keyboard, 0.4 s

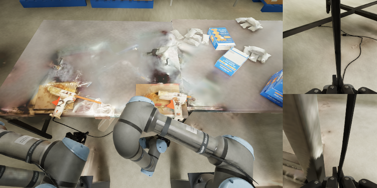R 249 1164 275, 76 60 25, 32 0 -95, 5. L -424 1122 302, 52 53 67, 79 0 -62, 5. Camera 1423, 1 86 51, 100 -1 0

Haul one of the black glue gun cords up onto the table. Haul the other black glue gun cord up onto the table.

R> s1 x5 L> x5
